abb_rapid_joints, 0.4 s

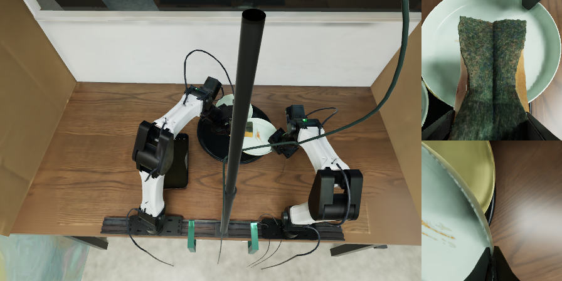R joints 2 80 59 -54 -14 49, 285 -202 132, 22 23 -95, -67 -67 -32, 3. L joints -26 110 95 -54 39 59, 348 -36 184, -3 -68 -74, -100 4 0, 49. Camera -196 32 959, 53 2 -85, 3 -100 0
T_ROB_R: MoveAbsJ [1.5,80.2,58.8,-54.2,-13.6,48.7], vmax, fine, tool0;
T_ROB_R: g_MoveTo 2.9;
T_ROB_L: MoveAbsJ [-26.3,110.5,95.0,-54.0,38.9,59.2], vmax, fine, tool0;
T_ROB_L: g_MoveTo 49.4;

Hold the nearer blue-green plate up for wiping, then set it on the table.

T_ROB_R: MoveAbsJ [1.3,80.4,59.0,-54.0,-13.9,48.5], vmax, fine, tool0;
T_ROB_R: g_MoveTo 0.0;
T_ROB_L: MoveAbsJ [-32.6,115.8,98.6,-48.2,34.9,49.4], vmax, fine, tool0;
T_ROB_L: g_MoveTo 44.8;
